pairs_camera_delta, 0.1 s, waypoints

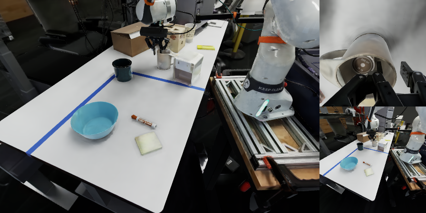R -11 -315 1000, 4 67 74, -97 -16 20, 35. Camera 535, 1 -74 -68

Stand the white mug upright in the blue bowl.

position x=-2 y=-2 z=+4 rotation rx=+1.5 ry=-0.4 rz=+0.7 grip=-34
